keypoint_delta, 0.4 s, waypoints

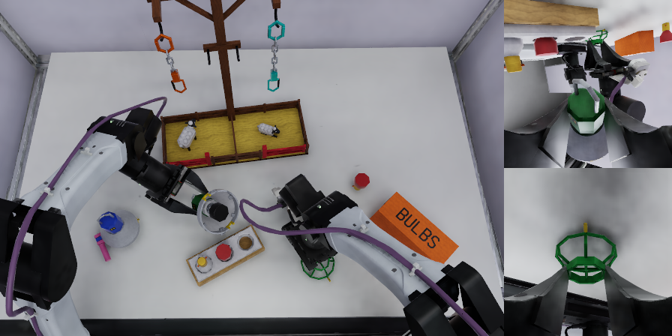R 127 864 136, -3 100 1, 86 2 52, 41. L -113 770 227, 68 68 -29, 49 -11 87, 36. Camera 899, -2 93 37, 100 2 0

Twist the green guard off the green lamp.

R504502498540500518469498475 L500500500482504469518496531
